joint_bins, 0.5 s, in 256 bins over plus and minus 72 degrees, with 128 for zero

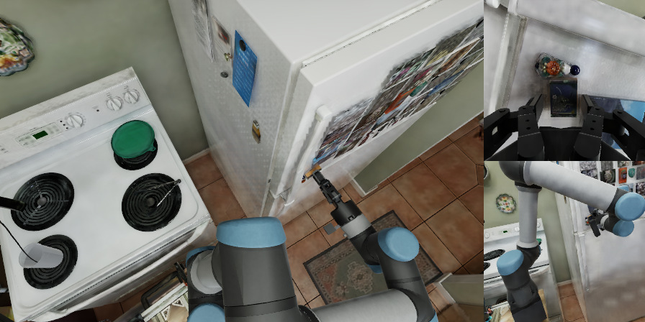R joints -220 -72 101 -30 -23 72, 523 31 296, 30 95 0, -30 9 95, 48. Camera 152 13 1058, 30 28 -91, 67 -74 0

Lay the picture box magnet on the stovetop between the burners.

128 128 128 128 128 128 144
